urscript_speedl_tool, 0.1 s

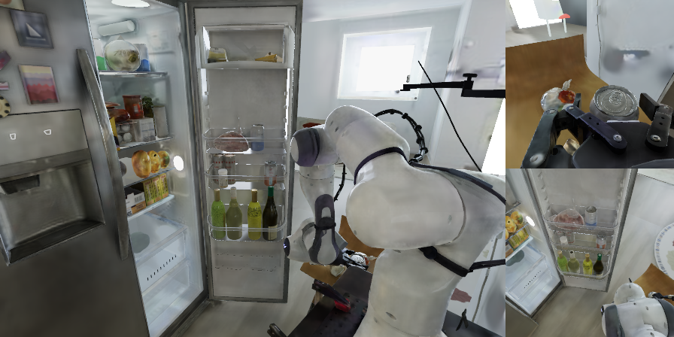R 446 686 860, 93 31 19, 20 0 -98, 88. Camera 1384, 0 32 95, 100 0 0

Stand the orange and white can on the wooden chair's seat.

speedl(in_tool([0.003, 0.001, -0.148, -0.02, -0.02, -0.01]), a=5)
rq_move(0)
